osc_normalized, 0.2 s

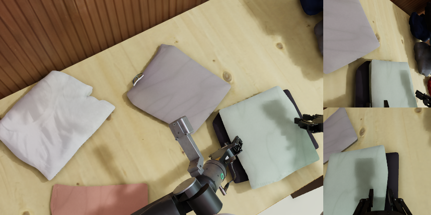R 230 -461 64, 64 29 -71, -4 -91 -41, 28. L 266 -256 62, 35 -68 -64, -14 -72 68, 27. Camera 109 41 1092, 31 -17 -94, -48 -88 0

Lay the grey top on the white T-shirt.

[-0.002, -0.003, 0.001, 0.000, 0.000, 0.000, 0.20, 0.001, 0.002, 0.001, 0.000, 0.000, 0.000, 0.20]
